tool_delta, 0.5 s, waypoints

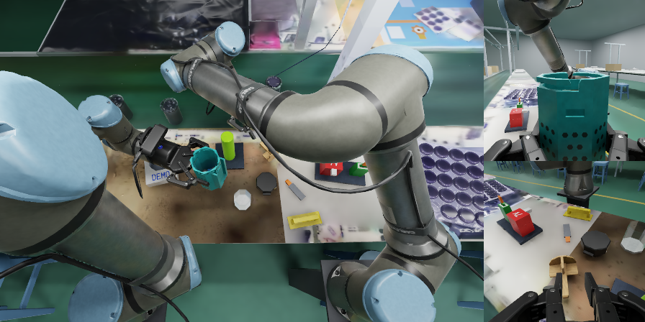R 46 649 397, 49 58 -64, -81 5 -58, 32. L -82 556 222, 93 -1 -37, -37 0 -93, 69. Camera 749, -1 91 41, 100 1 0

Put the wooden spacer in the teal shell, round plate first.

R435489509506532490501 L500500500500500500460
